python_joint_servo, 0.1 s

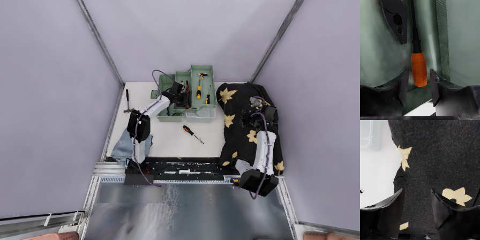R joints -21 57 58 -50 -18 -18, 252 -355 209, 70 6 -71, 8 -100 -1, 49. L joints -30 114 97 -31 9 -31, 421 3 150, 47 -47 -74, -17 -88 45, 37. Camera -177 29 982, 49 2 -87, 1 -100 -2
right.servo_j([-0.368, 0.988, 1.005, -0.867, -0.310, -0.321])
right.gripper.move(0.049)
left.servo_j([-0.532, 1.994, 1.685, -0.546, 0.158, -0.540])
left.gripper.move(0.037)

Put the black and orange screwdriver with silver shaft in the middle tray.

right.gripper.move(0.050)
left.servo_j([-0.509, 1.976, 1.742, -0.628, 0.174, -0.522])
